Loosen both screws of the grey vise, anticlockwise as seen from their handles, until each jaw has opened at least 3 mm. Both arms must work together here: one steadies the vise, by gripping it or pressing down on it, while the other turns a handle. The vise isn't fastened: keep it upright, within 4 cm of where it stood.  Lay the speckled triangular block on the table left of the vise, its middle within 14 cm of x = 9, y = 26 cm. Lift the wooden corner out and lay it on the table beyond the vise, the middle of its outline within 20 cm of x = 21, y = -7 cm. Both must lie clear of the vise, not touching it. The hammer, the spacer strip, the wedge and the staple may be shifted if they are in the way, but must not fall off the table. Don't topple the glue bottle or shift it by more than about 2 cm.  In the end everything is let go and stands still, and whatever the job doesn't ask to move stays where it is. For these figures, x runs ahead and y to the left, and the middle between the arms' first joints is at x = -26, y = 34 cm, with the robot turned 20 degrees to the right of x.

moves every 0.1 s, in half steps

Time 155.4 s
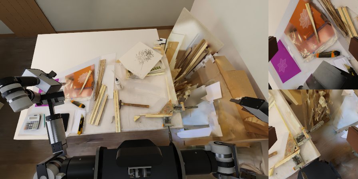C563 R632650310499584555581533452074e686624215 L383649349498584555581534452074e357662324

R499514516501504510467 L518506495500504498500
R498526530505510518467 L535514488498506498500
R495546552506514530486 L569526475498512496500e512504505
R490560570506516540500 L600536467496518494500e514504505
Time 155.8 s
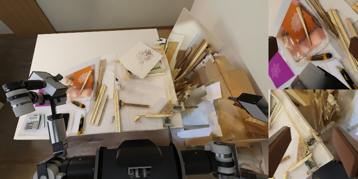C563 R631657319488580559570549447043e691629217 L395653345505584554578530446074e360663326

R484576585506518546500 L612544462496520494492
R477584595505518550500 L620546460496522494492
R471588597505516550500 L622546460496522494493e537508512
R467590594506516548500 L622546458496522492495e534506508
